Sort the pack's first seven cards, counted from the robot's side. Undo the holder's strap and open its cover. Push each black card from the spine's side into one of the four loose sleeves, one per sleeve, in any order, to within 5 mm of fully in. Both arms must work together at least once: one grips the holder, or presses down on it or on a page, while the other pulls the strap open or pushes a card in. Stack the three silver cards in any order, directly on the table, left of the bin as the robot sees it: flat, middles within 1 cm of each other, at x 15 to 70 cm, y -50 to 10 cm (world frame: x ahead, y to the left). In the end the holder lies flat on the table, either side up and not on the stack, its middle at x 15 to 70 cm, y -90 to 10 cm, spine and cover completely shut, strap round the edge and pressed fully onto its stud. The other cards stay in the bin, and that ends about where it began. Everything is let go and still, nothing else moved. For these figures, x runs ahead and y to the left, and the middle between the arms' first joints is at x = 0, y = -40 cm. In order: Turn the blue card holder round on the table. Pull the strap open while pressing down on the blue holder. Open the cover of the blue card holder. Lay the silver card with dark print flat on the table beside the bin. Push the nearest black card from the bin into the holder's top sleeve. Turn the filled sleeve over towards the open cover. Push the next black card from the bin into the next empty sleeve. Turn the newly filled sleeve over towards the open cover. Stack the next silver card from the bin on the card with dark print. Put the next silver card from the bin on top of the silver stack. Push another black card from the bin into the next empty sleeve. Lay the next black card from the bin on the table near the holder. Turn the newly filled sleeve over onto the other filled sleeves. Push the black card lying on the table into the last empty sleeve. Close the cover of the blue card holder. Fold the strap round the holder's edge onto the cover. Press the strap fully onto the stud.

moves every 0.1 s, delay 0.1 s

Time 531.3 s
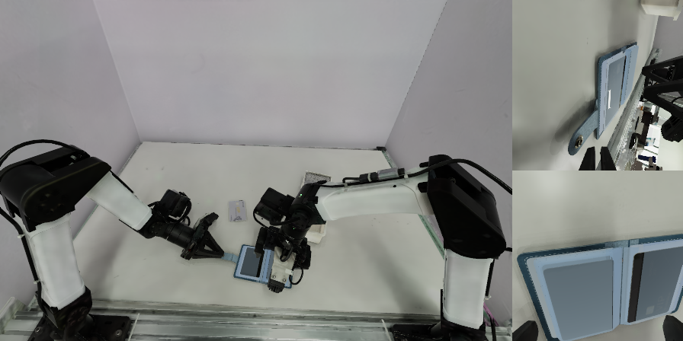C540 R516657340481598505405481524093 L479659347586548482547412492005

R499498501
R498498501
R499499501
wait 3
R502501500 L515501499
R505502500 L528501497
R506503499 L537502495
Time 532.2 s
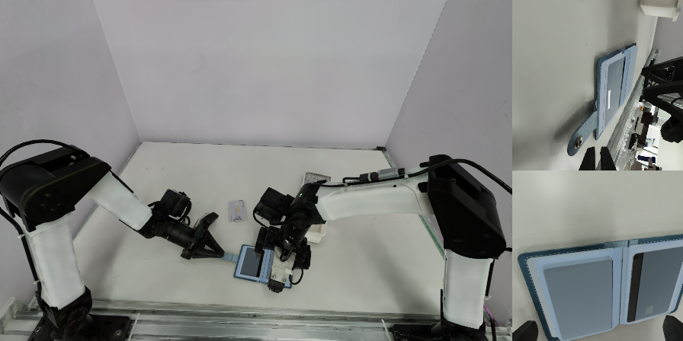C540 R516657340481598505405480524093 L480658347586547482547412492005

R507504499 L534504496
R511506499 L527506503500497501500
R514507499 L523505508501496501500
R512507499 L519506509502496500500
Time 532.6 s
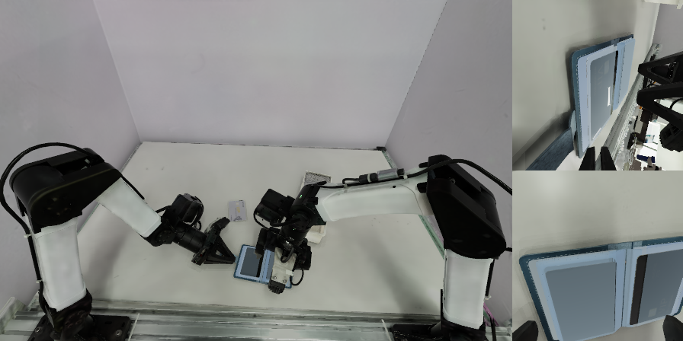C540 R517659339482598504404482523093 L488659343586548481547412492005

R508504500 L516508507502497500500
R504502502 L512510506
R503503502 L509511506
R503504502 L508511506
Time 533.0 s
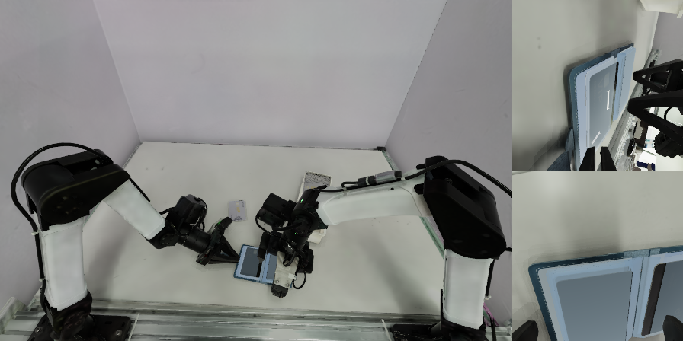C540 R518661339482598504404481523093 L490661344586547482547412492005

R504505502 L508511504
R503505502 L507510504
R504507501 L507508503
R503507501 L506507503
